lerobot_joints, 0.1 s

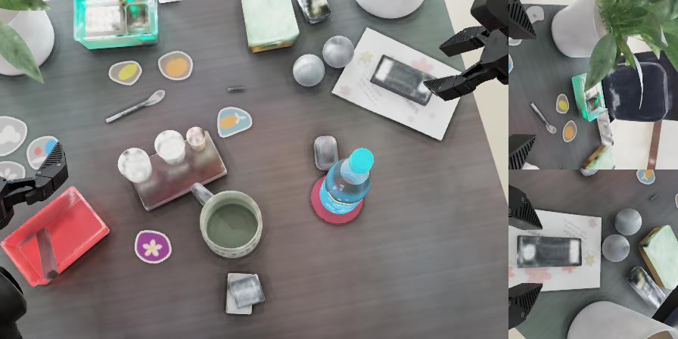R joints -36 -44 29 -79 0 40 67, 573 -305 87, 26 43 -87, 85 -52 0, 68. L joints 1 10 23 -133 -27 67 -63, 474 345 187, 78 -22 -59, -26 -97 1, 108. Camera 182 41 967, 27 -2 -96, -9 -100 0
{"right_j1.pos": -36.2, "right_j2.pos": -44.0, "right_j3.pos": 28.9, "right_j4.pos": -78.6, "right_j5.pos": -0.5, "right_j6.pos": 40.0, "right_j7.pos": 67.4, "right_grip.pos": 63, "left_j1.pos": 1.0, "left_j2.pos": 9.8, "left_j3.pos": 22.8, "left_j4.pos": -133.4, "left_j5.pos": -27.4, "left_j6.pos": 67.4, "left_j7.pos": -62.8, "left_grip.pos": 100}

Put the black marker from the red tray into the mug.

{"right_j1.pos": -37.4, "right_j2.pos": -46.5, "right_j3.pos": 28.0, "right_j4.pos": -79.9, "right_j5.pos": -1.0, "right_j6.pos": 40.8, "right_j7.pos": 69.9, "right_grip.pos": 64, "left_j1.pos": 1.0, "left_j2.pos": 9.8, "left_j3.pos": 22.8, "left_j4.pos": -133.4, "left_j5.pos": -27.4, "left_j6.pos": 67.4, "left_j7.pos": -62.8, "left_grip.pos": 100}
